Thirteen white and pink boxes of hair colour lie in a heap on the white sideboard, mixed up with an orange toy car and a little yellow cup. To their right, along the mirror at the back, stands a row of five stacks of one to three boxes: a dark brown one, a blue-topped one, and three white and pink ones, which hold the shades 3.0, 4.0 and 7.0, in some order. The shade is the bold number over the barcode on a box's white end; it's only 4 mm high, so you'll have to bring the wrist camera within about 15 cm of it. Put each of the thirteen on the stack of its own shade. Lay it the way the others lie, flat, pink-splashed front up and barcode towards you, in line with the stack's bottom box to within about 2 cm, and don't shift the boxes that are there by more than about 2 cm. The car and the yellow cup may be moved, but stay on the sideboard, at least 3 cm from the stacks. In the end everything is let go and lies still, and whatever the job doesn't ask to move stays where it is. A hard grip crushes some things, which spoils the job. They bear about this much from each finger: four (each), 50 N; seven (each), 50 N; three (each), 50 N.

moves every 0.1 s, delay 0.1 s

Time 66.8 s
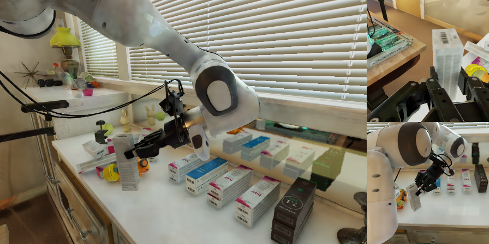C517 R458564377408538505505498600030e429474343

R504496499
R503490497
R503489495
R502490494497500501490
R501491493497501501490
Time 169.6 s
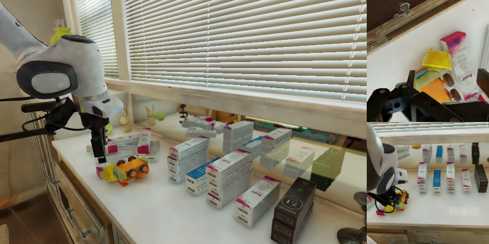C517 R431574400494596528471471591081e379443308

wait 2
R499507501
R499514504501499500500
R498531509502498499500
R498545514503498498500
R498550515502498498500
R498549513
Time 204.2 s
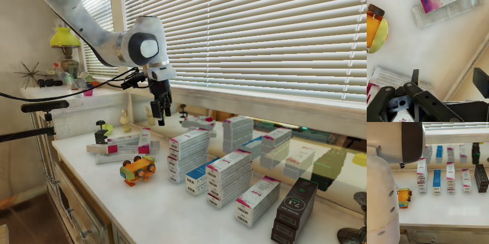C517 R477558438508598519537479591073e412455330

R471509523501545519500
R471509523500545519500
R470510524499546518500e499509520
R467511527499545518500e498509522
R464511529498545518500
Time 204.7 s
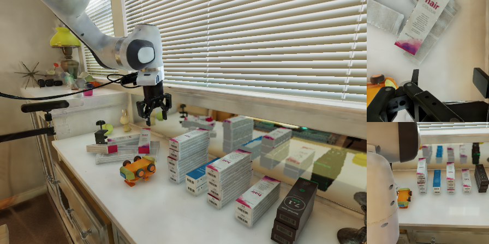C517 R468562446501598519580488559073e413457335

R464511529498540517500
R465511529498535515500
R472508523498525512500
R478506518498518510500
R486502511499510508500
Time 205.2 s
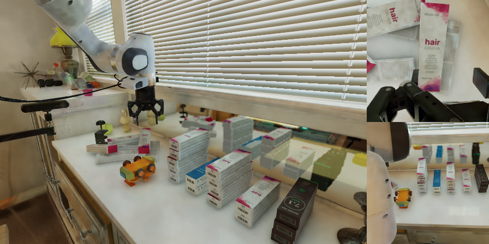C517 R457566457495598518598501518073e412461342

R492500505499506506500
R495498502499503505500
R495497500499502505500
R494497500500501505500
R493497500500501505500
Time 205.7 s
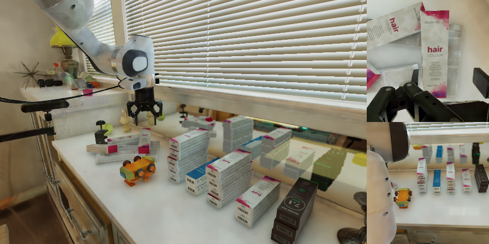C517 R456567458494598518599504511073e412462344

R495498500500500503500
R497499500
R498500500
hold
hold
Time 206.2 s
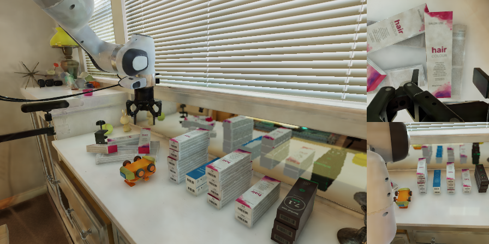C517 R454567459491598518599507510073e412462344

hold
hold
R499507501
R498514502
R497530505
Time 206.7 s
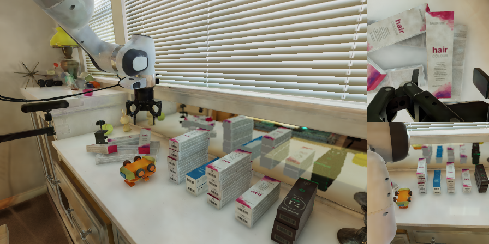C517 R454568458491598518599508511073e413463345

R496544509501500500500
R498547511
R499545510
R501533508
R503522507501500497500
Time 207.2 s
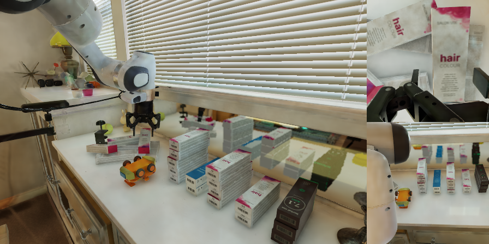C517 R451583461488598517599511511073e415468349

R505510506501500497500e496504508
R506503505501500496500e494501505
R505499505502500497500
R503498505502500498500
R503498503502500498460
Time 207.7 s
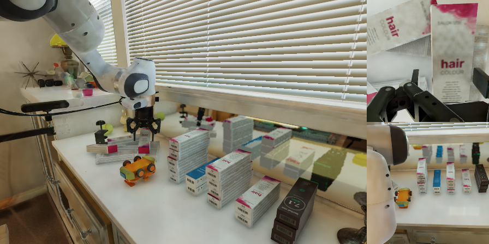C517 R451586461489598516599509512073e415470352

R504499503502500498460
R503499502502500499460
R501500501501500499460
R500500499500500500460
R499501499500500500460
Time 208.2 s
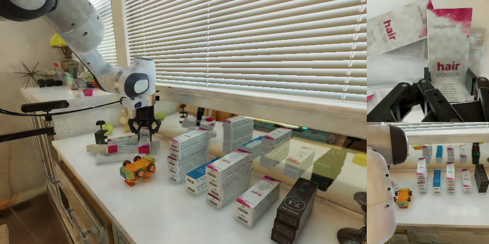C517 R452586462490598518599508512046e415470352

R499501499500500500460
R499501499500500500460
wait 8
R499496498
R500492498
R501480495
R502468493
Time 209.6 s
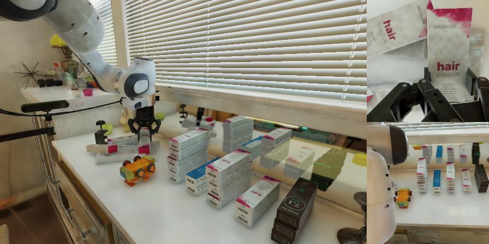C517 R452585462490598518599508512046e414468351

R506451479499498500490
R509438463498496499490e479464466
R514432445497493499490e475458456
R515432433496491498490
R515437424496489498490
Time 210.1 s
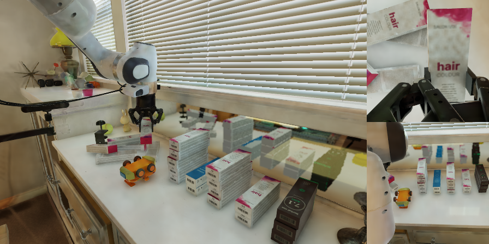C517 R457568454491598518598506517046e410461343

R514442420495488498490
R514451417495486497490
R514457415495485497490
R514471413495483497490
R514482411494483497490
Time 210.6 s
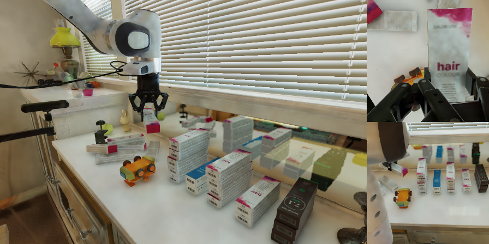C517 R466552427493599512594502534046e401450327

R514499412494483497490
R514511414494483496490
R514525419494483496490
R516534423495483495490
R517542428495484494490
